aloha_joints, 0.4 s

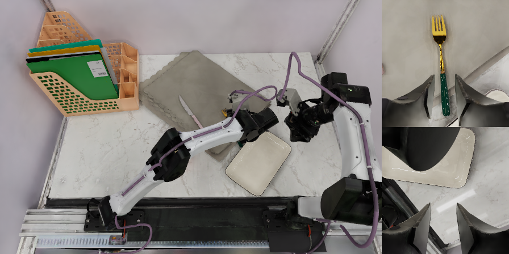R joints -10 78 78 -82 -27 -65, 237 -293 199, 21 42 -88, 86 -51 -4, 37. L joints -62 143 130 -55 -48 -68, 348 -131 73, 76 14 -63, 23 -97 7, 28. Camera -161 20 950, 49 2 -87, 0 -100 -2
[-1.088, 2.503, 2.264, -0.964, -0.835, -1.193, 0.33, -0.169, 1.353, 1.370, -1.430, -0.463, -1.135, 0.43]

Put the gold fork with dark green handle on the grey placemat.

[-1.092, 2.510, 2.284, -1.000, -0.876, -1.211, 0.32, -0.152, 1.359, 1.387, -1.470, -0.462, -1.153, 0.43]
